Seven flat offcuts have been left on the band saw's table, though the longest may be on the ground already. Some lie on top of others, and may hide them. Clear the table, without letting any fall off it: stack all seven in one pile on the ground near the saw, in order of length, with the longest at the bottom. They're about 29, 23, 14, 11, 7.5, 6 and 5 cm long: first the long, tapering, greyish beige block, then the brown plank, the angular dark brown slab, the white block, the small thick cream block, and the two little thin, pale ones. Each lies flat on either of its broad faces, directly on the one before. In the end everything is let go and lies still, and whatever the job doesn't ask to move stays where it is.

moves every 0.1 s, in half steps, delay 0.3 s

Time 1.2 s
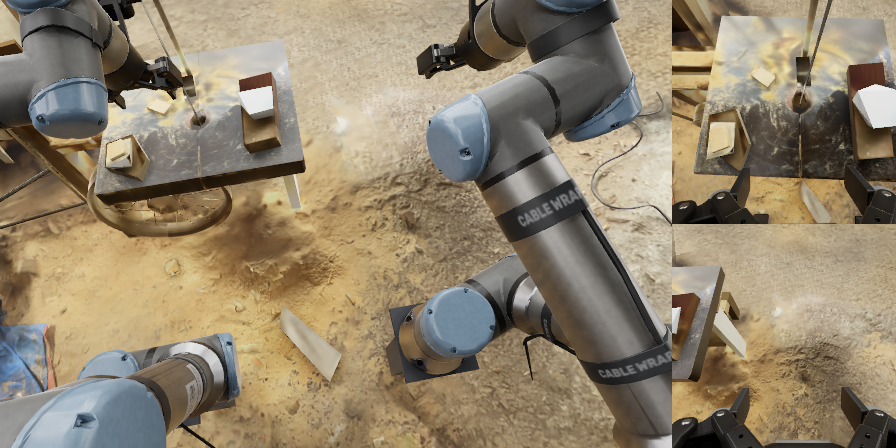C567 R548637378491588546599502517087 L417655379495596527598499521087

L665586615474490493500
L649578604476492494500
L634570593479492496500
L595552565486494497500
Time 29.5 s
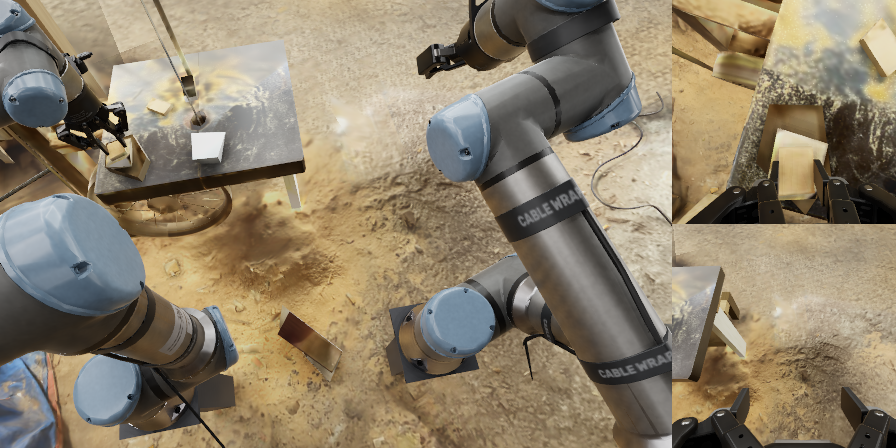C567 R548637378491588546599502517087 L379691378504600497588497547035

L524428501503500501466
L556428488504502505490
L607464466507502508490
L646498446511504511490
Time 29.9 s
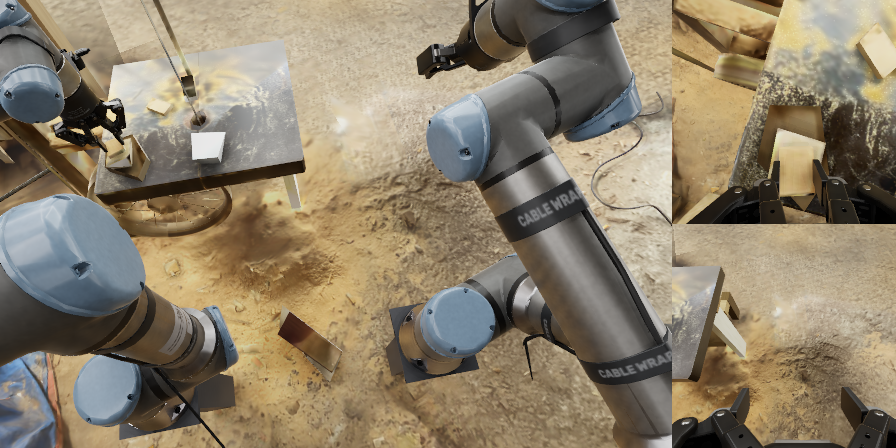C567 R548637378491588546599502517087 L379688379505600497588497547034

L658524437510504513490
L654538434512504513490
L614532450508502510490
L575524466505502507490
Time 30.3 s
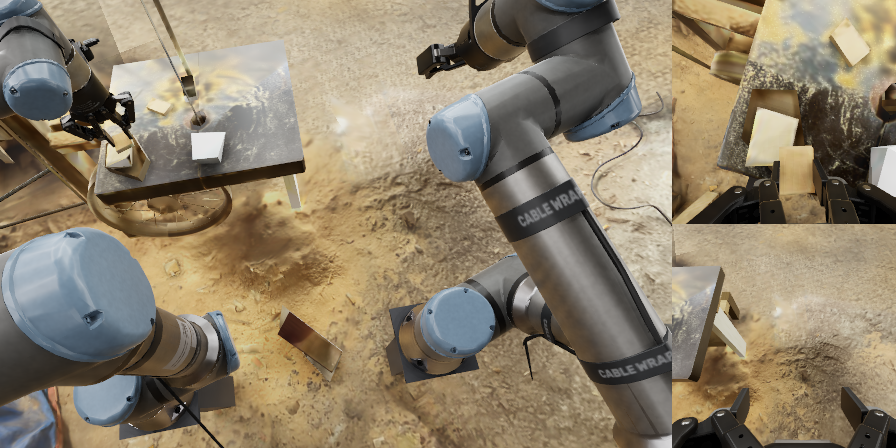C567 R548637378491588546599502517087 L390682376502600500589498546034

L541516479
L519510488
L509506494
L503504497
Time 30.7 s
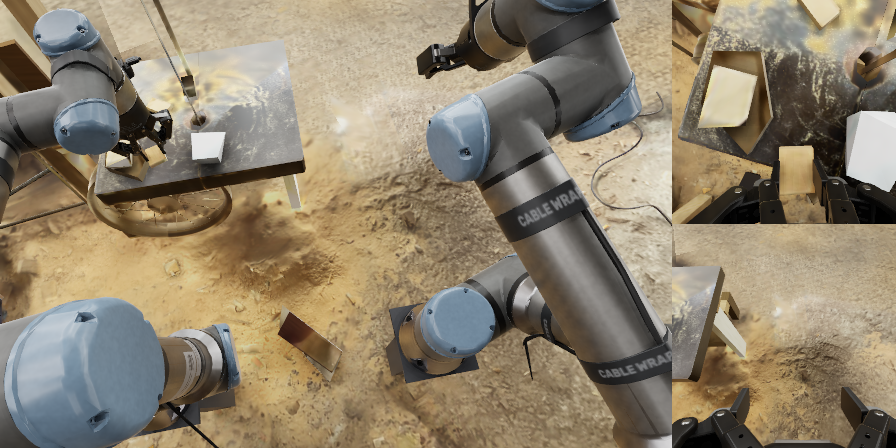C567 R548637378491588546599502517087 L405686370497600504589501545034

hold
hold
hold
hold
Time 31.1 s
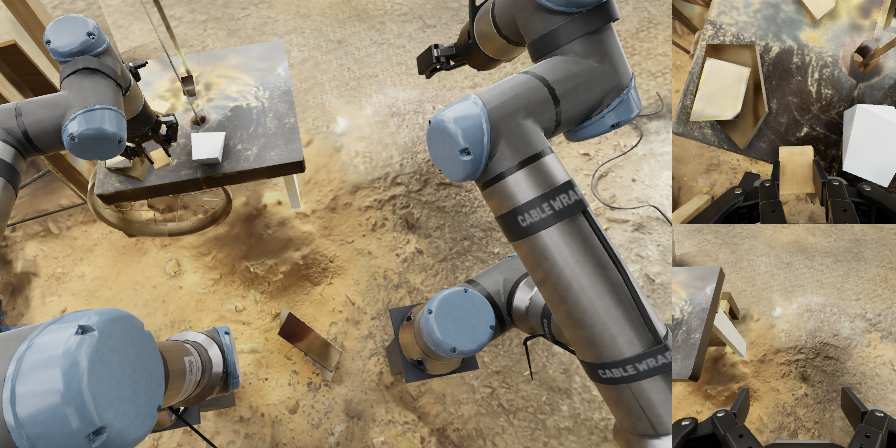C567 R548637378491588546599502517087 L407686369497600504590501544034

hold
L489512522
L480524540
L477540546
L478550543
L486556529
L491558516
L497554503
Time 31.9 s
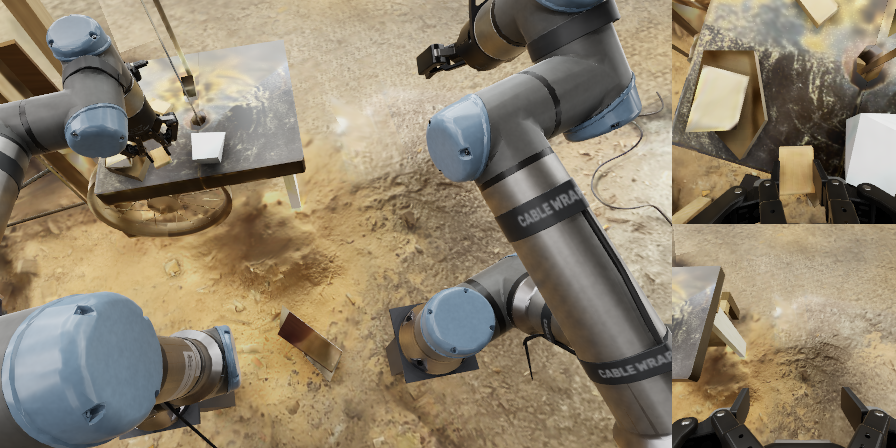C567 R548637378491588546599502517087 L405689372497600504590501544034

L500546500
L499534498
L499522498
L499514498499502498518
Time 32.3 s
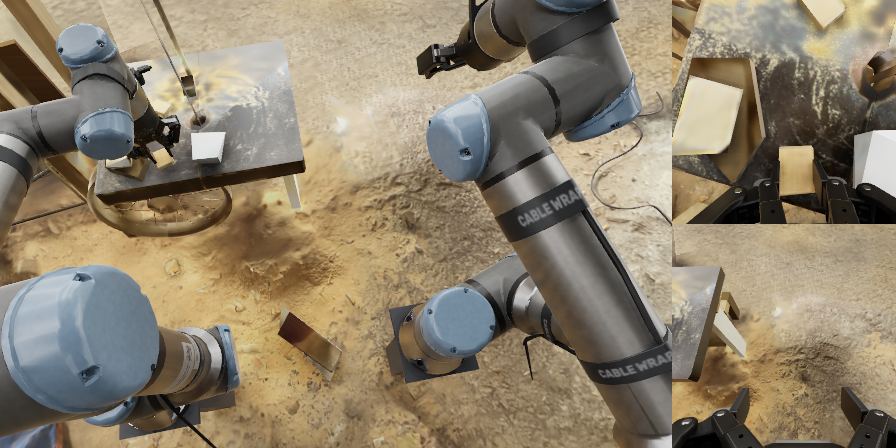C567 R548637378491588546599502517087 L404696374497600504590501544034

L500508500499502498518
L500506500499502498518
L500504500500500500518
L500502500500500500518
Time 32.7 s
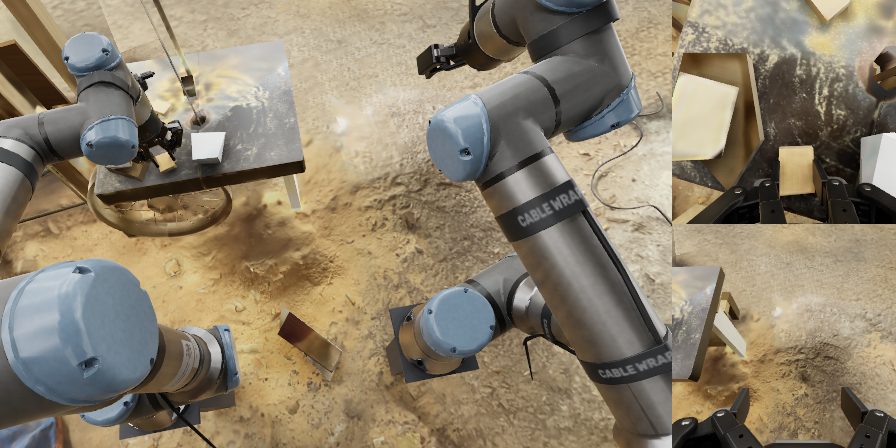C567 R548637378491588546599502517087 L404699374497600504590501544034

L500500500500500500505
hold
hold
L502466499
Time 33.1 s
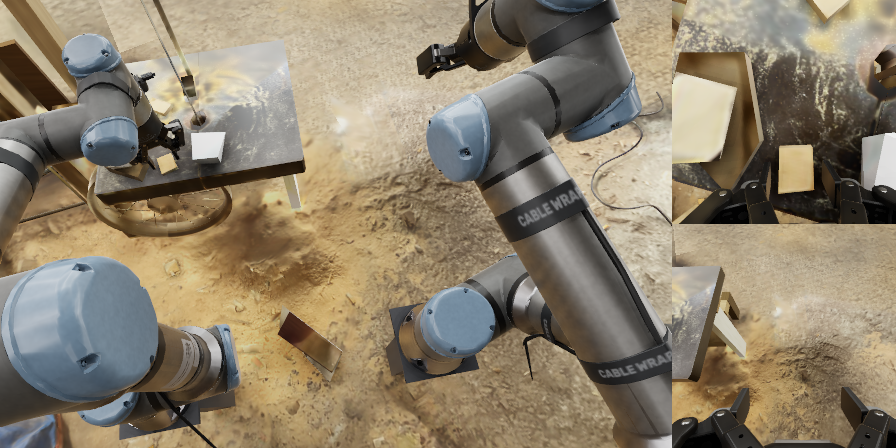C567 R548637378491588546599502517087 L404699374497600504590501544052

L503434497
L488398498500502500524
L476374499502502499524
L426380504503516497524
L381392509504530494524
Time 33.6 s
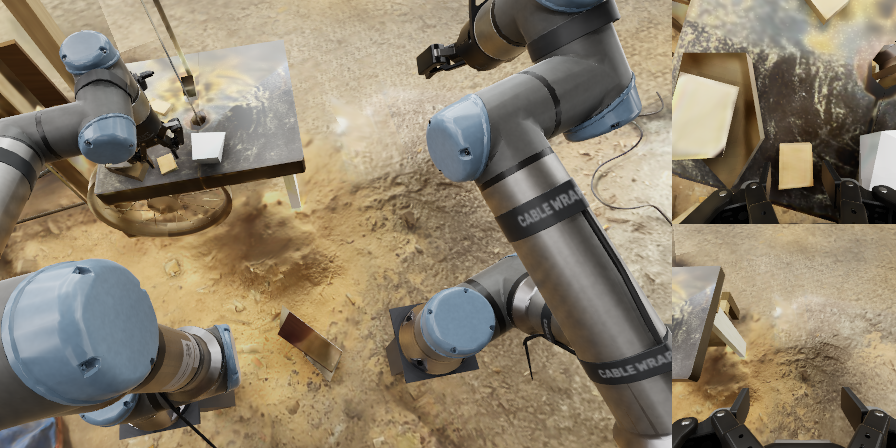C567 R548637378491588546599502517087 L404697374497600503590501544052

L357418514503536492517
L349440515503538492500
L384460512504528494500
L421478508502518495500
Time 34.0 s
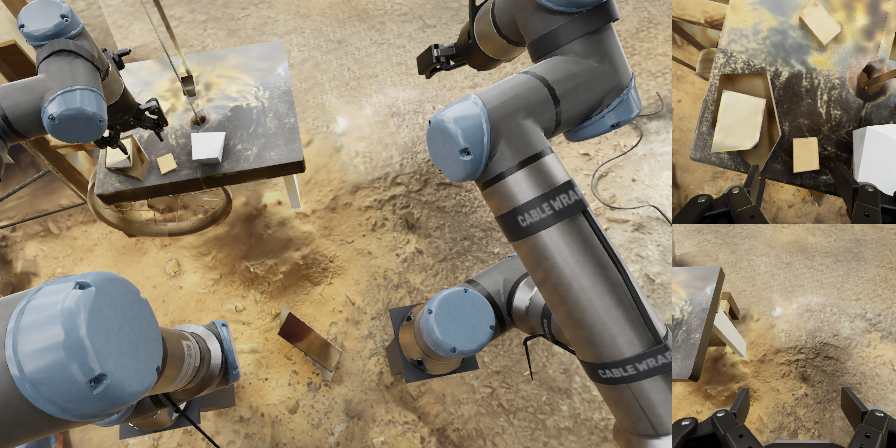C567 R548637378491588546599502517087 L396683374499600504592500538074

L456488503501510497500
L477494503
L490496502
L494496502
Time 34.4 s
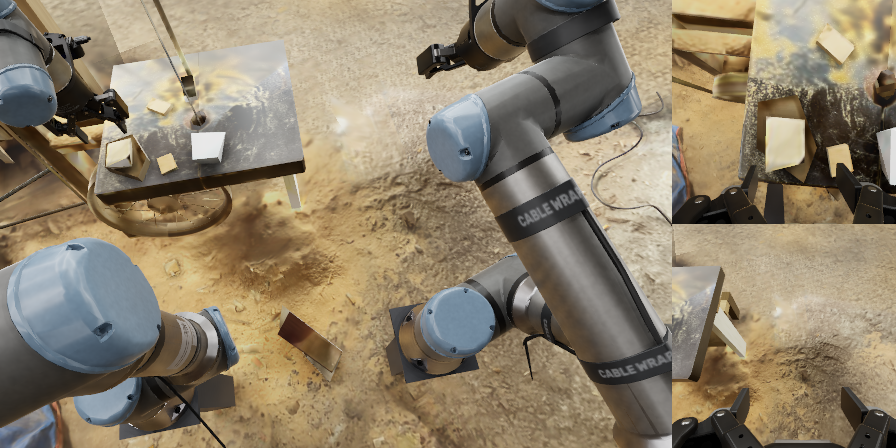C567 R548637378491588546599502517087 L382678376502600505596496526075

hold
hold
hold
hold
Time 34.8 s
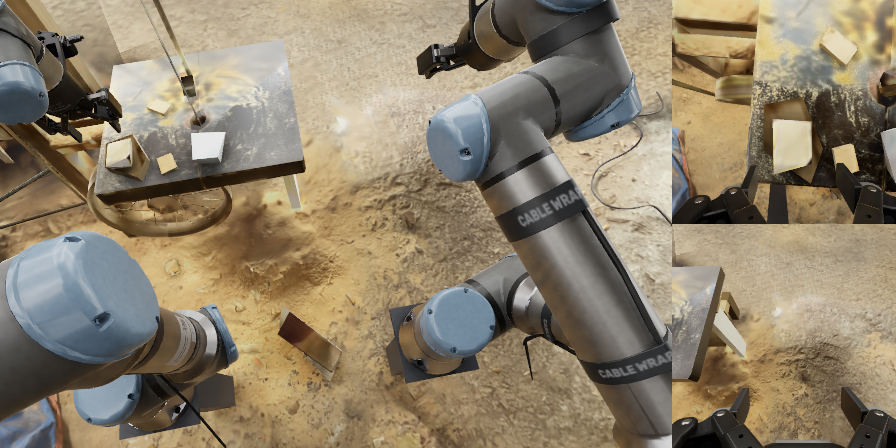C567 R548637378491588546599502517087 L380677376503600505597496525075

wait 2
L503528501
L505556502
L505576502
L505588502
L503588503
L503586503
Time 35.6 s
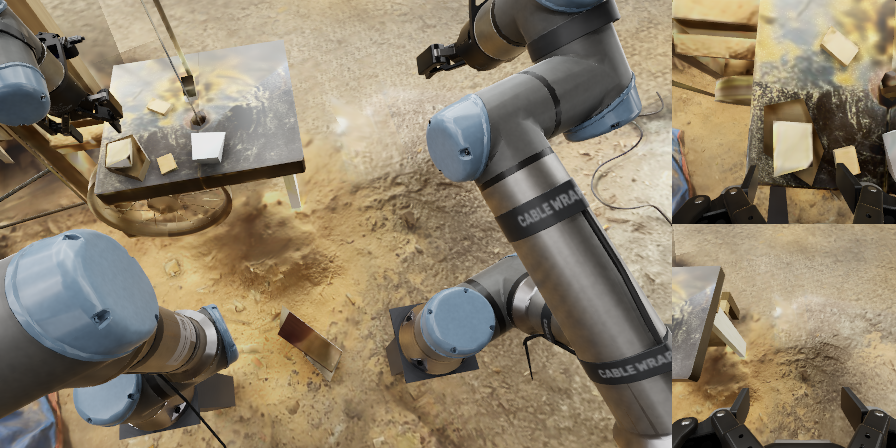C567 R548637378491588546599502517087 L380679376503600506597496525075

L503578503
L503568503
L503548501
L500532500
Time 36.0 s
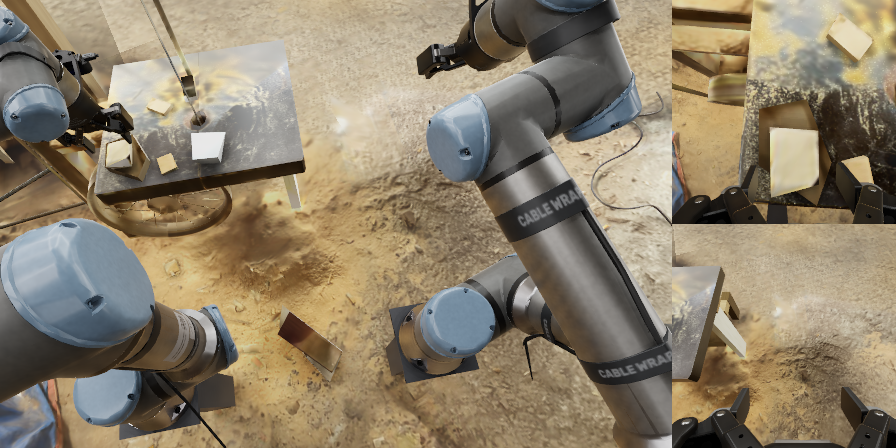C567 R548637378491588546599502517087 L380689377503600506597496525075

L500518500
L500510500
L500506500
L501504497
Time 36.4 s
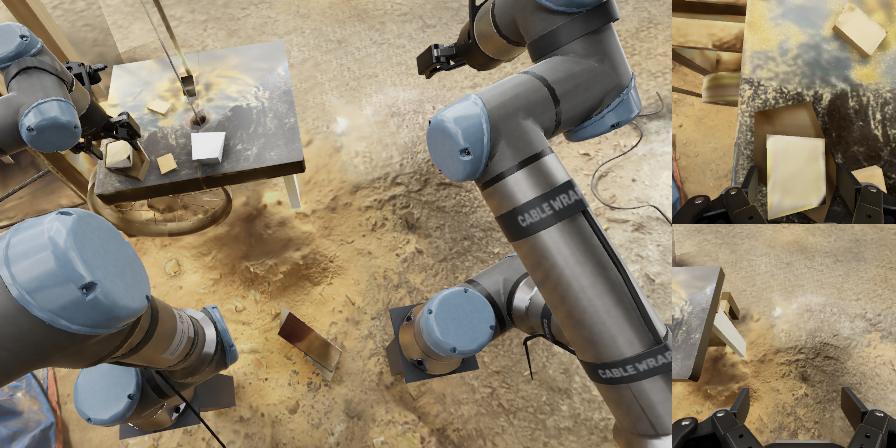C567 R548637378491588546599502517087 L380696377503600506597496525075

hold
hold
hold
hold
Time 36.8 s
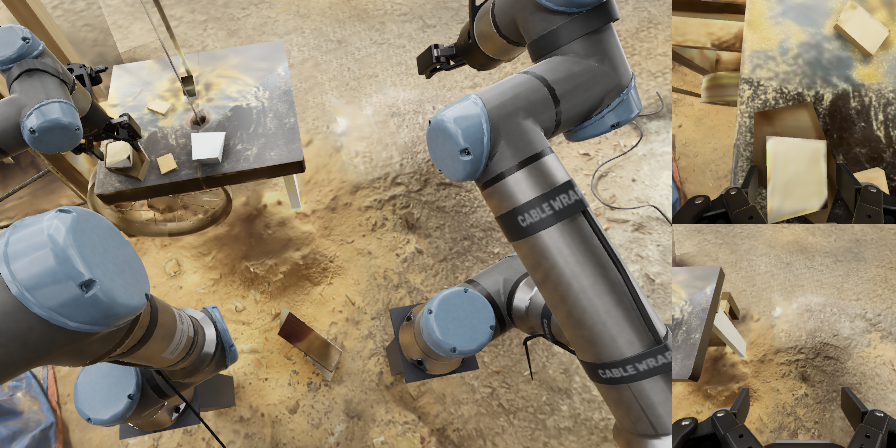C567 R548637378491588546599502517087 L380696377503600505597496525075

hold
hold
L499498503502500499460
L499498503500500500460
L499498503500500500460
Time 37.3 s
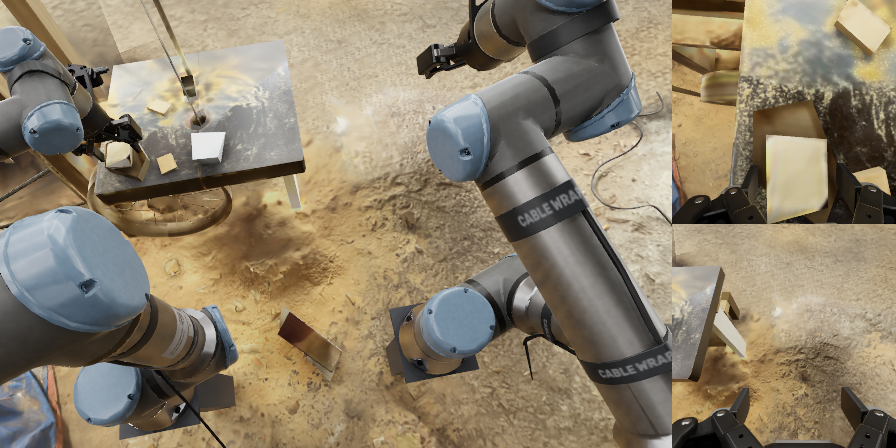C567 R548637378491588546599502517087 L380697377503600505597496525075

hold
L500498500500500500460
L500500500500500500460
L499470503500500500460
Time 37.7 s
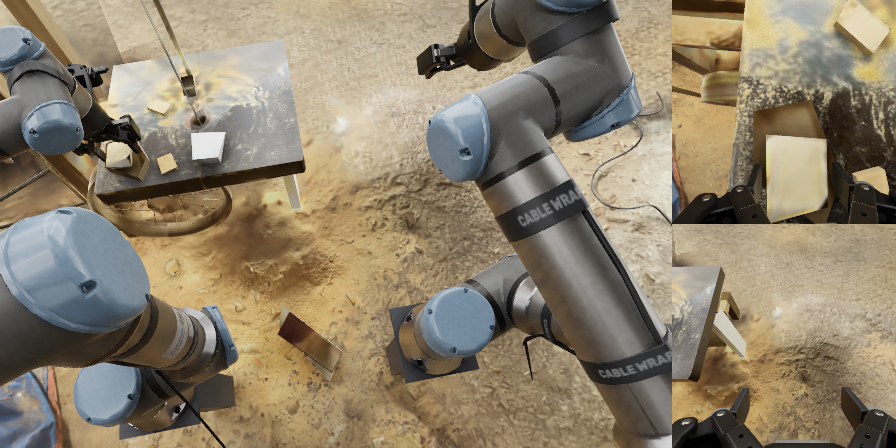C567 R548637378491588546599502517087 L380697377503600505597496525061

L499442507500500500460
L522418513500502500490
L548406517502504499490
L603426521501508497490
